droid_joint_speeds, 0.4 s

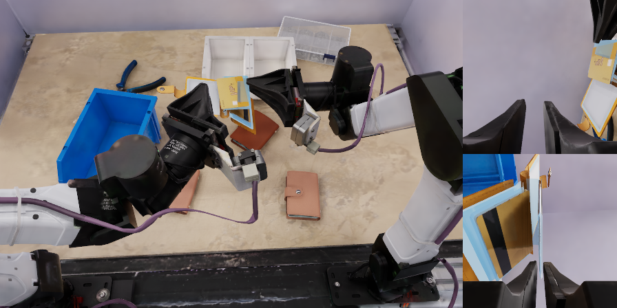R joints 10 102 42 54 -80 -93, 352 -77 192, 0 100 -2, 7 2 100, 6. L joints -71 71 34 40 -36 83, 241 11 292, 82 -57 4, -6 -17 -98, 17. Camera -119 -15 702, 53 -2 -85, -4 -100 0

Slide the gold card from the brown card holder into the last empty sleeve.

[0.30, -0.88, 0.06, -1.55, 1.36, -0.34, 1.00, 0.02, -0.63, 0.04, -0.62, 0.02, -0.50, 0.89]
